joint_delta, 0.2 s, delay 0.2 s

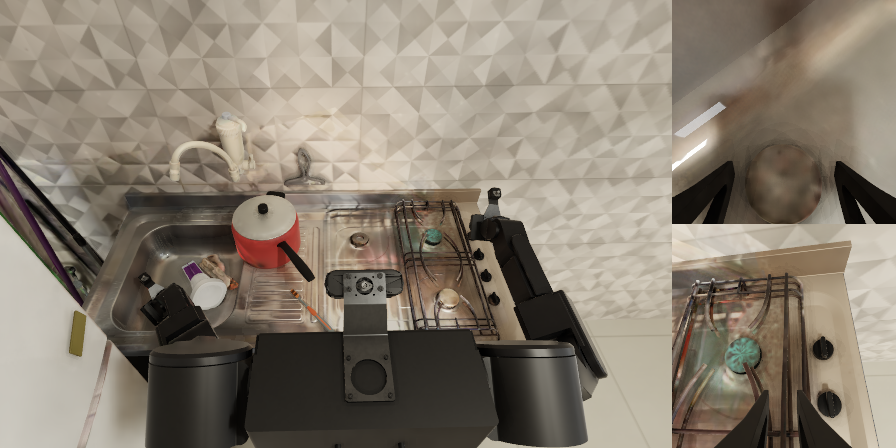R joints -30 36 18 -77 -47 -7 49, 587 -364 270, 74 10 -66, 1 -99 -14, 19. L joints 35 -18 31 24 4 17 -24, 483 563 32, 37 49 -79, 79 -61 -1, 71. Camera -188 34 1092, 69 0 -72, -1 -100 0

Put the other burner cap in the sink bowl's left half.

R500500500500500500500501 L430538491738479524363502
